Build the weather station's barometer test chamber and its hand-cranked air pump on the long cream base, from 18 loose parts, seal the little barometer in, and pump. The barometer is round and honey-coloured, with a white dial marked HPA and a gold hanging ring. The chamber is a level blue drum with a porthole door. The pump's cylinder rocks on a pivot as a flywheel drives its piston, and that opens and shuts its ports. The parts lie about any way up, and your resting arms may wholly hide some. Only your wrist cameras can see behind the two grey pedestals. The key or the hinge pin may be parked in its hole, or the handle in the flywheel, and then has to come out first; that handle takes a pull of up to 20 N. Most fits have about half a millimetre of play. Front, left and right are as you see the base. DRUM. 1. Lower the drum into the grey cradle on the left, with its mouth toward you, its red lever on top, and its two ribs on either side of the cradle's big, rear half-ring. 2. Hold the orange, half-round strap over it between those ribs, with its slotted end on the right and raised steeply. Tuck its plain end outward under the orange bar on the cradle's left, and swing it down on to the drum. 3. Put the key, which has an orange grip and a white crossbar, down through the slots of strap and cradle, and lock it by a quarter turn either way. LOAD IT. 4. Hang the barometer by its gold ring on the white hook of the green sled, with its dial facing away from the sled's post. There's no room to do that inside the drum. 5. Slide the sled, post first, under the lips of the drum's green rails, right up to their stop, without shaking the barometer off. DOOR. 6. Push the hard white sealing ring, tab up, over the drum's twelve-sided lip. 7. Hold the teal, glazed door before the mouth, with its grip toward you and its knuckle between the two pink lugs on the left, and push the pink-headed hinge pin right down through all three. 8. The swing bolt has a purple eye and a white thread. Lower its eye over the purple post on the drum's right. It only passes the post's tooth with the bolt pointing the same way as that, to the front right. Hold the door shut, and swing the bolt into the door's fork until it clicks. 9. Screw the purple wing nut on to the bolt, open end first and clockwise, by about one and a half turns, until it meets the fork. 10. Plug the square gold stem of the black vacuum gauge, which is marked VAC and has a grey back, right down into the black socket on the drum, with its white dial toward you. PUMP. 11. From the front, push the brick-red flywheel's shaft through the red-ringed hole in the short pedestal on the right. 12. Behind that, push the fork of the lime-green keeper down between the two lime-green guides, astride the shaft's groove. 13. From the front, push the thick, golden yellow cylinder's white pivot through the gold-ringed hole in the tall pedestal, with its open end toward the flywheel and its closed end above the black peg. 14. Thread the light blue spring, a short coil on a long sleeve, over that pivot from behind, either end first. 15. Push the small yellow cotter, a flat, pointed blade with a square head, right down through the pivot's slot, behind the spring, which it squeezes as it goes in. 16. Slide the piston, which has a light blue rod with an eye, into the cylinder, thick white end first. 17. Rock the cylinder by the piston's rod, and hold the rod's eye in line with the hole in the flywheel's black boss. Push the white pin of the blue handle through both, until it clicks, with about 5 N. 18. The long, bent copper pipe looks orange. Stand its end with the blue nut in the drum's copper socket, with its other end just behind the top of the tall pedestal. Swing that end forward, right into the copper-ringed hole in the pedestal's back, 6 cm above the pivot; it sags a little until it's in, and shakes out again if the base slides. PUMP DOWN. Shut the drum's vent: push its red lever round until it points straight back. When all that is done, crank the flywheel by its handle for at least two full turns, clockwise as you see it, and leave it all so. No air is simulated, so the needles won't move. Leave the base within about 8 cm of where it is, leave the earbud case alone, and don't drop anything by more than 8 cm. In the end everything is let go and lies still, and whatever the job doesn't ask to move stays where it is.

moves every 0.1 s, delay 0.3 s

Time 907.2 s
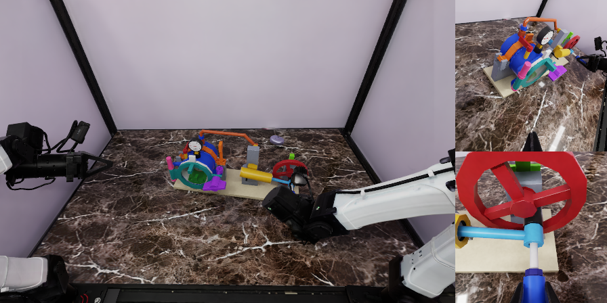C540 R546634361515550585598503481018 L416600363584538539553459426000

R498500500
R497500499
R497500499
R497500499
R497500499
R498500500
hold
R499498501
R498498500
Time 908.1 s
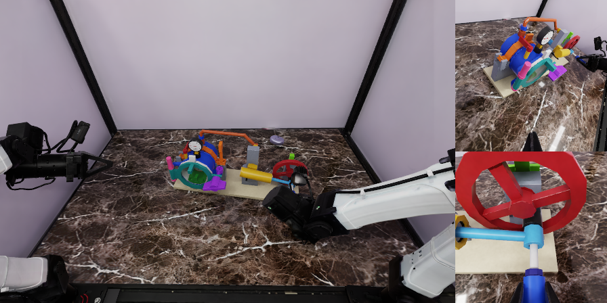C540 R546635361515550585598502481018 L416600363584538539553459426000

R498498500
R499498501
R499498501
R499498501
R499498500
R499498501
R499498501
R499497500
R499498500
hold
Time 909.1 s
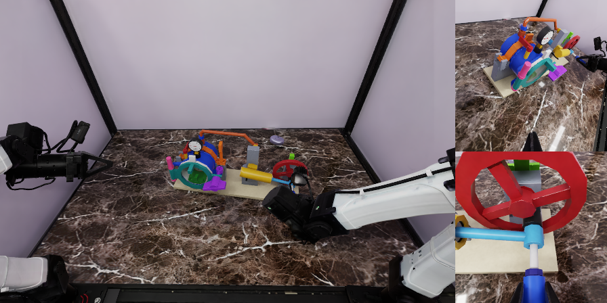C540 R546634361515550585598503481018 L416600363584538539553459426000

hold
hold
hold
R501500500
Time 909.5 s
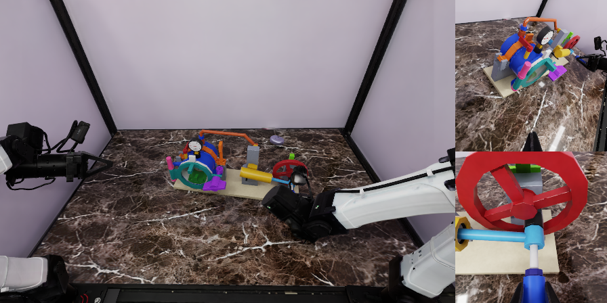C540 R546634361515550585598503481018 L416600363584538539553459426000

hold
hold
hold
hold
R501500501
R502500503
R502500503
R502500502
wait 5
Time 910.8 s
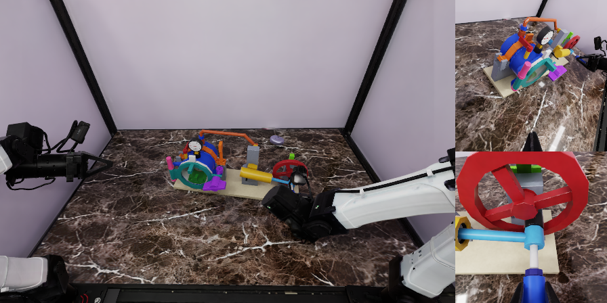C540 R546634362515550585598503481018 L416600363584538539553459426000

hold
R501502499
R501502499
R501502499
hold
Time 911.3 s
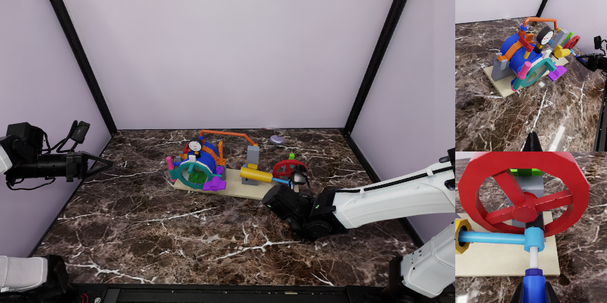C540 R546634362514550586598503482018 L416600363584538539553459426000

hold
hold
R501501500
hold
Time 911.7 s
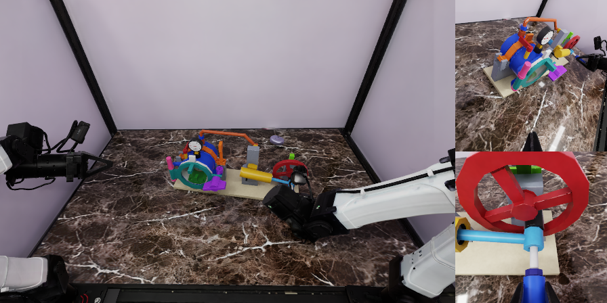C540 R546634362514550585598503482018 L416600363584538539553459426000

hold
hold
hold
R500500501
R501500502
R501500502
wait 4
R499500501
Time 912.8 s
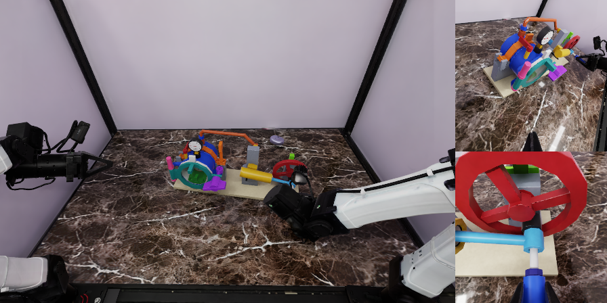C540 R547634362515550585598503482018 L416600363584538539553459426000

R500500502
R500500502
hold
hold
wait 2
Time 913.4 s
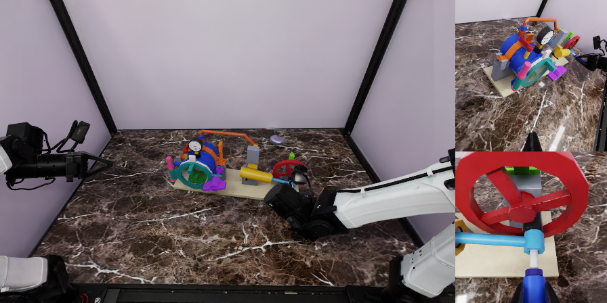C540 R546634363514550585598503482018 L416600363584538539553459426000

R500500501
R500500502
R500500502
hold
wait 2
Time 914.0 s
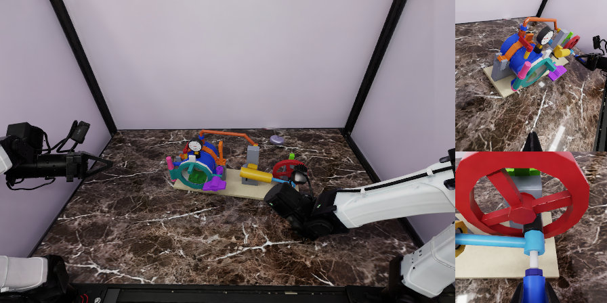C540 R546634363514550585598503482018 L416600363584538539553459426000

R499501502
R498500504501500501490
R498500505
R499500506
R499501506
R499501505
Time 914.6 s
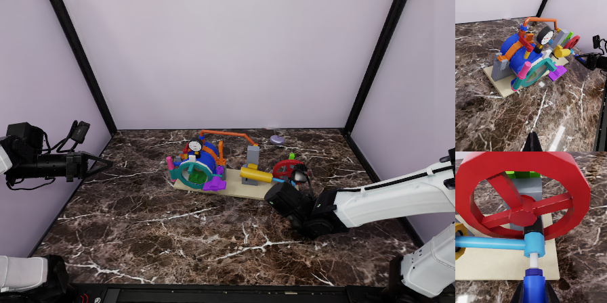C540 R546634364514550586598504482018 L416600363584538539553459426000

R499501505
R499501506
R500500507
R501500508
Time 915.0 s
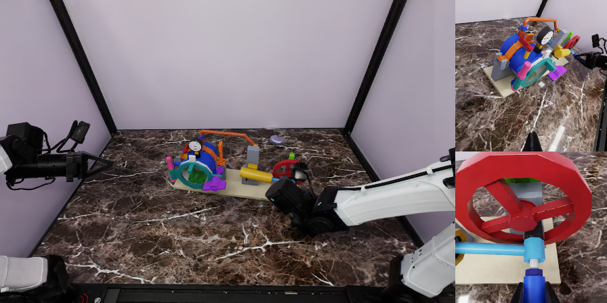C540 R546634365513550585598504482018 L416600363584538539553459426000

R502498508503502500490
R504495510505504500490
R505494511505505501490
R506493512505506501490
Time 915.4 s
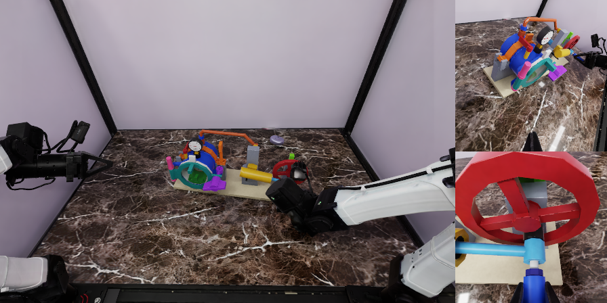C540 R546634365512551585599504484018 L416600363584538539553459426000

R506492511505505501490
R504492509505505500490
R503492508505504500490
R503492508505504501490
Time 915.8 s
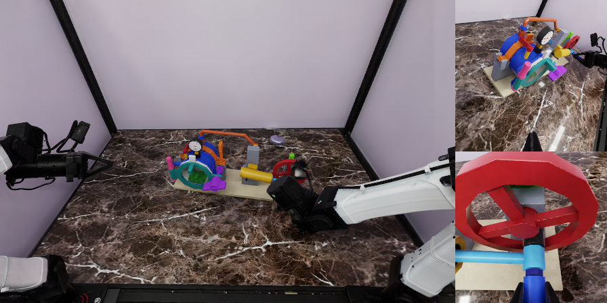C540 R547634367513550586598504482018 L416600363584538539553459426000

R503492508505504501490
R503492508505505501490
R503492508505505501490
R503492508505504501490
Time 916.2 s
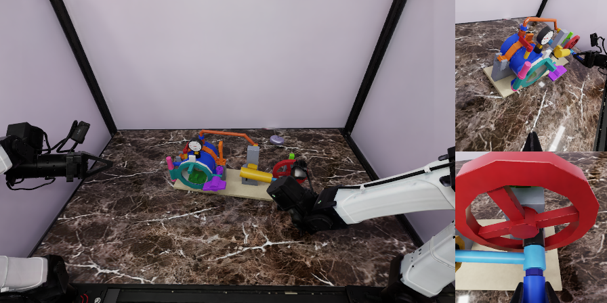C540 R547634367513550586598504483018 L416600363584538539553459426000

R503492507505504501490
R503492507504504501490
R503492507504504501490
R503492507504504501490
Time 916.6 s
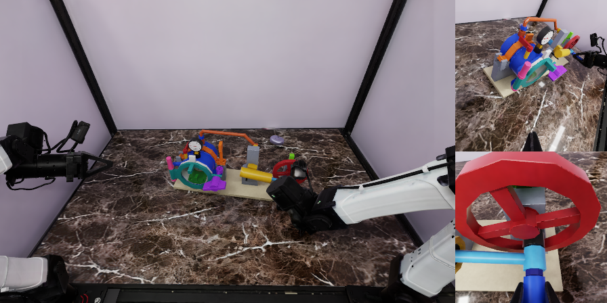C540 R547634367513550586598504483018 L416600363584538539553459426000

R503492507504504501490
R503492507504504501490
R503492507504504501490
R503495505503503501490
R503498504501502500490
R502499502
R500500501500501500490
R500501500
R500502499499500500490
R499503498
R499504497498499499490
R499504498
R499503498
R499503498
R499503498
R499504498
R499503498
R499503498
R499503498
R499504498
R499503498
R499503498
R499503498
R499503498
R495502498499500500490
R491501499499500501490
R488501500
R488500500
R489498500
R489497500
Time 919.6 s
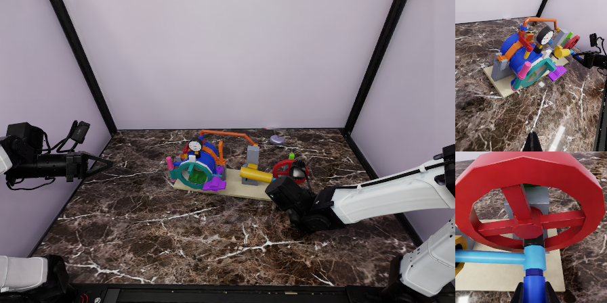C540 R545634368513550586598504483018 L416600363584538539553459426000

R488496500
R487494501500500502490
R487493501
R487492501501500503490
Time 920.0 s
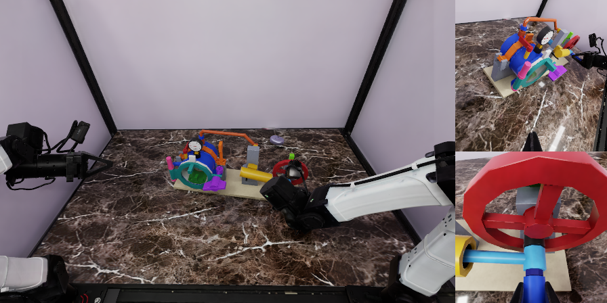C540 R543634368514550585598502482018 L416600363584538539553459426000

R488490501501500503490
R487488501502500503490
R488486501502499503490
R488485501502500503490
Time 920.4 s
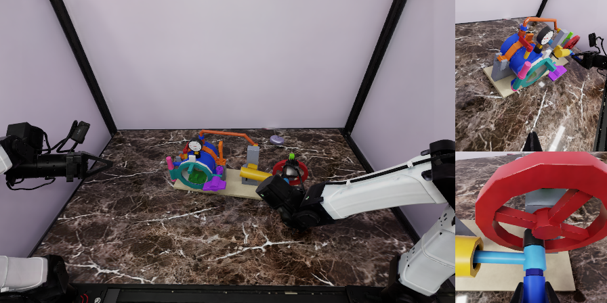C540 R542633368515550585598502482018 L416600363584538539553459426000

R490484501502500503490
R491483501502500503490
R494482500502500503490
R495481500502501502490
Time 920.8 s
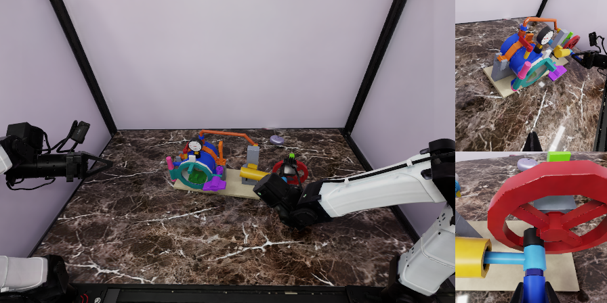C540 R540632368515551585598502482018 L416600363584538539553459426000

R497480500502501503490
R499478501503501503490
R502478500503501503490
R503476500503501503490
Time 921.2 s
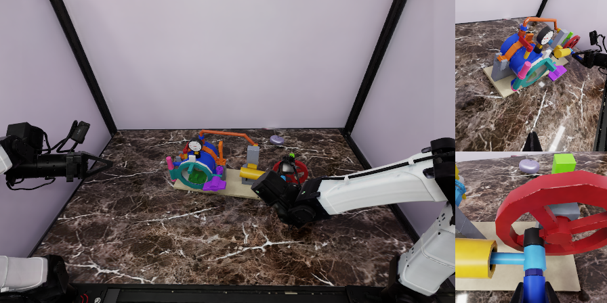C540 R539630369515551585598501482018 L416600363584538539553459426000

R505475500503501502490
R507477499503502501490
R510480499
R513483498
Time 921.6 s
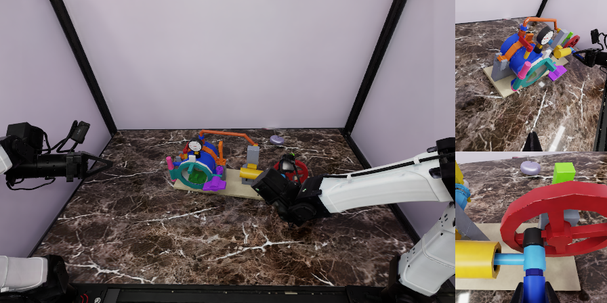C540 R539627369513551585598504483018 L416600363584538539553459426000

R514484498
R516485498
R515489498501502498490
R512492498500502497490
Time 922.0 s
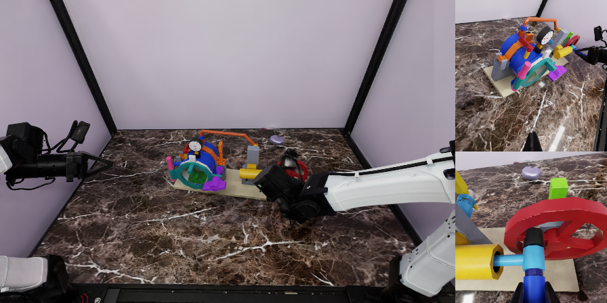C540 R539624368512551585598505482018 L416600363584538539553459426000

R511495499500501497490
R510496499500501497490
R510496499500501497490
R510496499500501497490
